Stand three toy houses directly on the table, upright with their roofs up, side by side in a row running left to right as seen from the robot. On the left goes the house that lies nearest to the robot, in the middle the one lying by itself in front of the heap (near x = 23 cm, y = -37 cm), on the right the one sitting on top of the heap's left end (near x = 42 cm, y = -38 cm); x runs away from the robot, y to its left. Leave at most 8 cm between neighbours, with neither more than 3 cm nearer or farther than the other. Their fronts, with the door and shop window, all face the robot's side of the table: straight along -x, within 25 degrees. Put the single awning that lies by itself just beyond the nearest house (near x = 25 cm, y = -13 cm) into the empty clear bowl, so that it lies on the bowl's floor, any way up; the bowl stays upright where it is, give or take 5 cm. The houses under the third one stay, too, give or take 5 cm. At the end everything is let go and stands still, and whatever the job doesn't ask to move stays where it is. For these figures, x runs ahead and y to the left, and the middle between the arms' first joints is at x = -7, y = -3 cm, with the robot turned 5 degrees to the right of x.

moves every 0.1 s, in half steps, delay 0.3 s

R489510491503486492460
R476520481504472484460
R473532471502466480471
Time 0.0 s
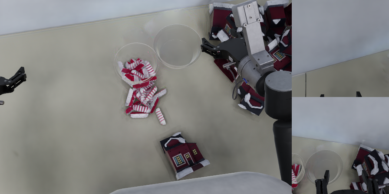C571 R549670350475557579595498532070e590663228 L418669328509556582599501488071e440661203

R474532469504464480491
R474534469504466480500
R476534469503466478500
R474532469502464480500
R475528473504466480500
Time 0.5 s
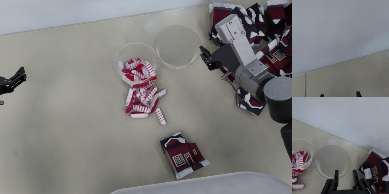C571 R542674344461557573581483556030e604658228 L418669328509556582599501488071e440661203

R477526473504466480500
R477524473504466480500
R481522475504466480500
R479520475504464480500
R480518479506466481500
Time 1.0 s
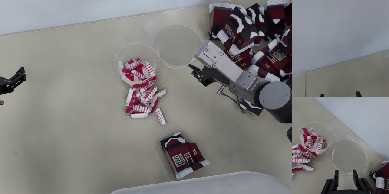C571 R534681336450562561555469577030e617649234 L418669328509556582599501488071e440661203

R480518479506466481500
R483518478504466482500
R484514480504466482500
R484514482504466480500
R484512484506466483500
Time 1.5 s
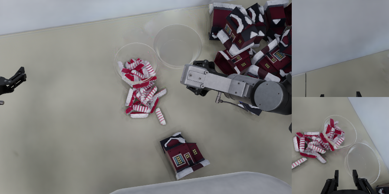C571 R529686329444568546522459588030e623642242 L418669328509556582599501488071e440661203

R484510484506466483500
R486512484506466483500
R484510484506466483500
R486510484504466482500
R484508486504466484500
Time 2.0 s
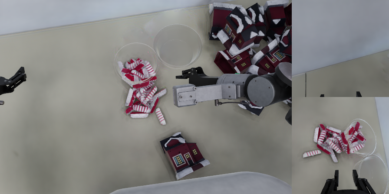C571 R524689324443576531487454588030e624638252 L418669328509556582599501488071e440661203

R483506488506466485500
R484506486506466485500
R484506486506466485500
R486506486506466485500
R486506486506466485500
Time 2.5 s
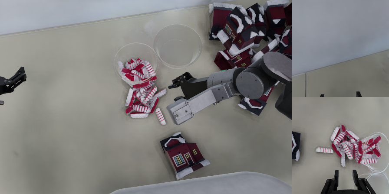C571 R521693319448584517453455576030e621637261 L418669328509556582599501488071e440661203

R485506488506466483500e480484548
R485506488506464485500e479478552
R489502491506464485500
R489504491506466483500
R485504490506466483500
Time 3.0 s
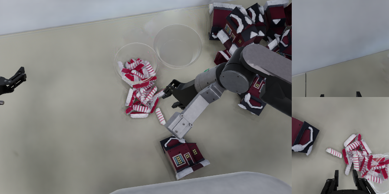C571 R518695314457590506426461554030e615636270 L418669328509556582599501488071e440661203

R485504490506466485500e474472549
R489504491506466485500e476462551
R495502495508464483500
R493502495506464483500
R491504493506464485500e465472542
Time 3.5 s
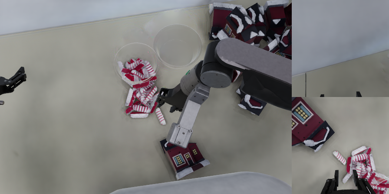C571 R516697311471596499408472526030e609632280 L418669328509556582599501488071e440661203

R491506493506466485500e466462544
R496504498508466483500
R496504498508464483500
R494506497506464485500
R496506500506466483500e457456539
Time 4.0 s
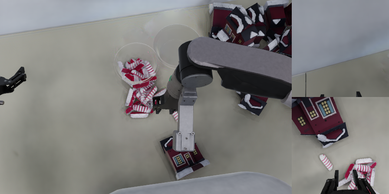C571 R515698309486599497401486494030e600625290 L418669328509556582599501488071e440661203

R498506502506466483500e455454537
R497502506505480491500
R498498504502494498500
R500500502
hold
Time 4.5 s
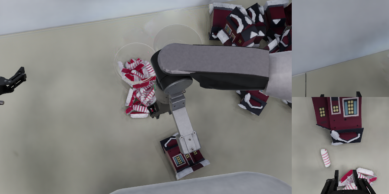C571 R515700308500600500406500467030e592618297 L418669328509556582599501488071e440661203

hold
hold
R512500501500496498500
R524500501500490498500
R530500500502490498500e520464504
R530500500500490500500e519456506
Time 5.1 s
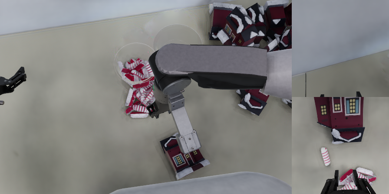C571 R515700308500600500406500465030e592616298 L418669328509556582599501488071e440661203

R530496506502492498500
R528494505502494498500
R522494499500494500500e514462504
R520494500500494500500e509454505
R521492507
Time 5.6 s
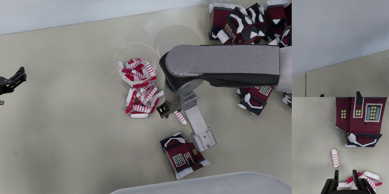C571 R522700308501600500410501457030e596610298 L418669328509556582599501488071e440661203

R518496502500496500500
R510498499
R510500499500496500500e500468504
R512502499e499464506
R512502503502496498500
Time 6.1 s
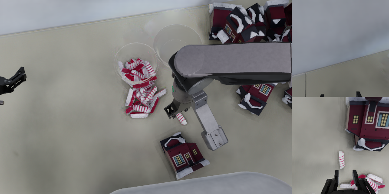C571 R526699308500600500411500454030e599604298 L418669328509556582599501488071e440661203

R504506500
R502506498
R502504498
hold
hold
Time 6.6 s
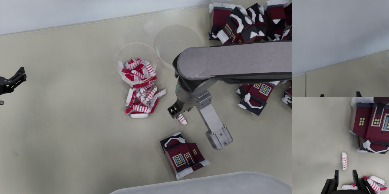C571 R528700308500600501412501452030e599601299 L418669328509556582599501488071e440661203

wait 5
R500526498500494502500
R500552498500490502500
R503552492
R499538492
R497526496
R497522496
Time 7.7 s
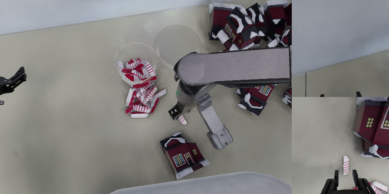C571 R528708308500600501414500448030e598604298 L418669328509556582599501488071e440661203

R496516498
R496512498
R496506500500500500494
R496502500500500500494
R496500500500500500487
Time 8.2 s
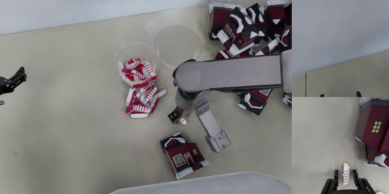C571 R528713308500600500414500448030e597607298 L418669328509556582599501488071e440661203

R496500498500500500487
R498500498500500500488
R498500498500500500491
R498500498500500500493
R500498500500500500493
